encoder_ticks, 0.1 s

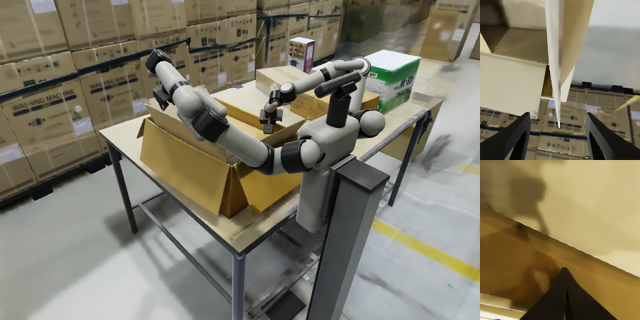R joints 33 141 78 -139 24 25 -79, 409 -169 217, 17 -34 -93, 79 61 -8, 0. L joints 28 138 68 -79 4 -69 -50, 526 289 424, 48 -7 -87, -13 98 -15, 48. Camera -473 777 910, 63 -53 -56, -65 -76 0
2428,3652,2930,472,2319,2333,1146,0,2371,3619,2818,1155,2090,1258,1475,48

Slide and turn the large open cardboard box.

2423,3647,2919,471,2306,2334,1141,0,2371,3619,2818,1155,2090,1258,1475,50
